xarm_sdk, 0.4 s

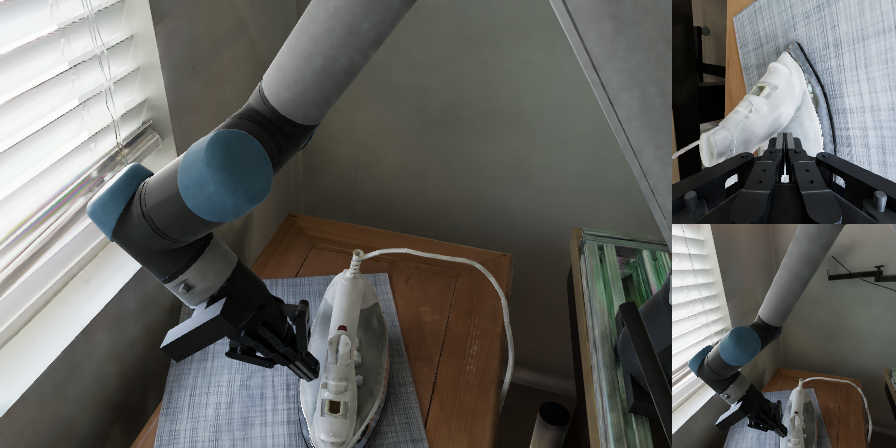R 411 56 85, -63 -9 -77, 76 13 -63, 1. Camera 245 485 621, 23 -78 -58, -96 -28 0
arm.set_servo_cartesian([411.2, 56.4, 85.3, -140.7, -0.8, 98.8])
arm.set_gripper_position(12)

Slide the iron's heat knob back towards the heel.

arm.set_servo_cartesian([407.7, 50.5, 83.2, -139.6, -1.5, 98.3])
arm.set_gripper_position(1)
